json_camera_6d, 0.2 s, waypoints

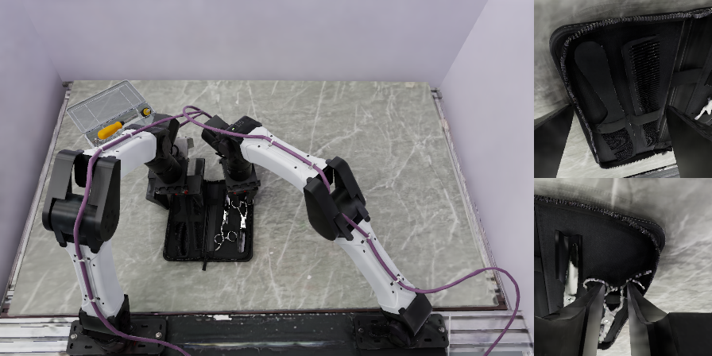R -63 53 1055, -5 43 90, 97 -18 14, 21. L -210 60 1045, 21 44 87, 98 -8 -19, 88. Camera 960, 4 -51 -86
{"right": {"position": [-0.063, 0.053, 1.055], "rotation": [-0.219, -0.886, 0.408, 0.974, -0.176, 0.141], "gripper": 0.021}, "left": {"position": [-0.210, 0.060, 1.045], "rotation": [0.020, -0.893, 0.449, 0.978, -0.076, -0.194], "gripper": 0.088}}

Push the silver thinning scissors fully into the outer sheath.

{"right": {"position": [-0.062, 0.053, 1.053], "rotation": [-0.217, -0.886, 0.410, 0.975, -0.175, 0.137], "gripper": 0.008}, "left": {"position": [-0.202, 0.063, 1.048], "rotation": [0.036, -0.899, 0.436, 0.972, -0.070, -0.224], "gripper": 0.088}}
